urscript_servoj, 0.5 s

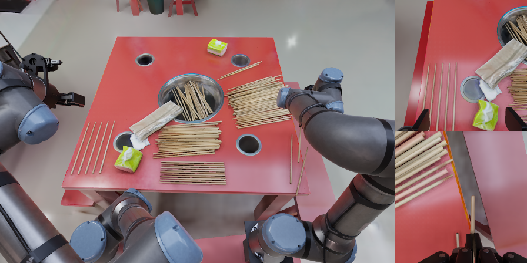R joints -102 -106 -110 -55 90 7, 494 -549 74, -1 0 -100, -33 -94 0, 6. L joints -45 -54 -110 -86 70 42, 378 361 419, 47 -1 -88, -2 -100 0, 88. Camera -116 -46 989, 54 -1 -84, -4 -100 -2
servoj([-1.7833, -1.8516, -1.9137, -0.9545, 1.5680, 0.1199]) # right
rq_move(238) # right
servoj([-0.7870, -0.9404, -1.9140, -1.4992, 1.2225, 0.7356]) # left
rq_move(0) # left

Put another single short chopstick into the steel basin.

servoj([-1.7834, -1.8494, -1.9106, -0.9572, 1.5684, 0.1196]) # right
rq_move(255) # right
